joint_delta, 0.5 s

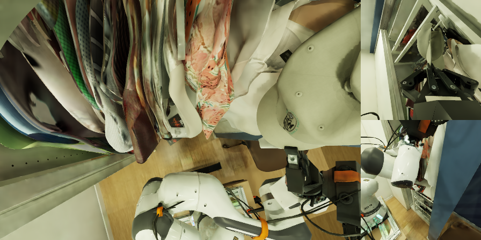R joints 46 77 -111 -156 -152 49 155, 385 -189 685, 67 42 61, 70 -62 -35, 7. Camera 471 19 1017, 9 -2 -100, -27 -96 0

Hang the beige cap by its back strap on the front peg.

R520511493486488530514494
